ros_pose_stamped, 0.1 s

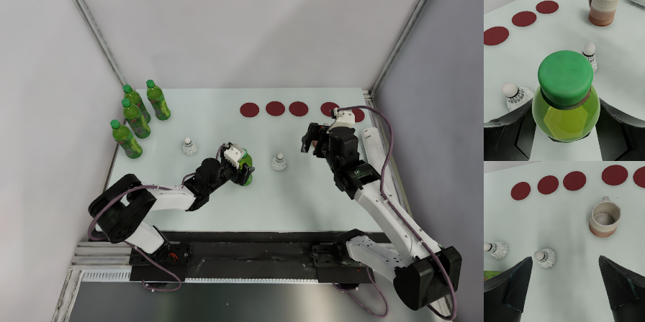R 321 -219 227, 92 6 -39, -1 -98 -18, 86. L 298 18 120, 71 -67 -21, -69 -73 0, 66. Camera -178 4 939, 51 3 -86, 1 -100 -2
right_pose: {position: {x: 0.3209, y: -0.2194, z: 0.2275}, orientation: {x: -0.833, y: 0.055, z: -0.546, w: 0.070}}
right_gripper: {position: 0.0858}
left_pose: {position: {x: 0.2979, y: 0.0183, z: 0.1200}, orientation: {x: 0.722, y: -0.289, z: 0.584, w: 0.232}}
left_gripper: {position: 0.0657}

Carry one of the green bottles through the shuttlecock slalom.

right_pose: {position: {x: 0.3210, y: -0.2194, z: 0.2278}, orientation: {x: -0.833, y: 0.055, z: -0.546, w: 0.070}}
left_pose: {position: {x: 0.2979, y: 0.0182, z: 0.1200}, orientation: {x: 0.723, y: -0.288, z: 0.584, w: 0.232}}
left_gripper: {position: 0.0306}
